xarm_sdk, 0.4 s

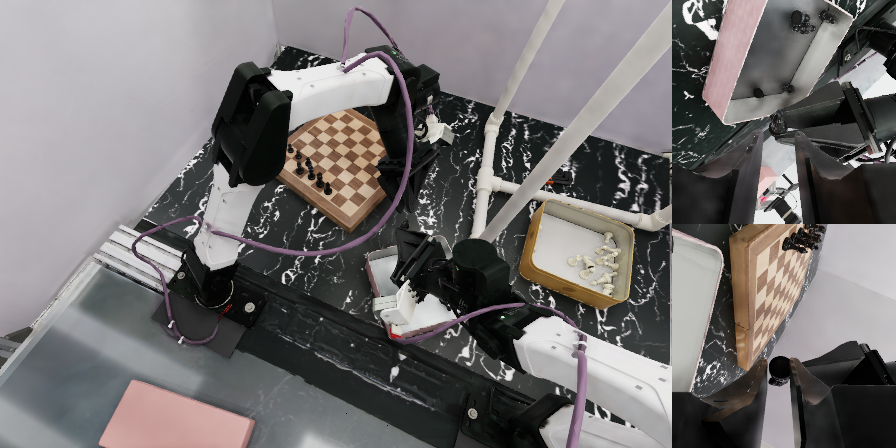R 210 5 120, 30 85 -43, -3 46 89, 17. L 270 19 145, -30 -59 -75, -22 -73 65, 24. Camera -120 -10 712, 45 20 -87, 42 -91 1
right.set_servo_cartesian([209.8, 5.3, 119.9, 115.8, 9.4, 165.2])
right.set_gripper_position(155)
left.set_servo_cartesian([270.0, 18.7, 145.2, 139.1, 4.9, -21.1])
left.set_gripper_position(219)

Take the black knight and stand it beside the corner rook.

right.set_gripper_position(97)
left.set_servo_cartesian([262.4, 13.2, 135.1, 139.4, 4.0, -21.0])
left.set_gripper_position(220)
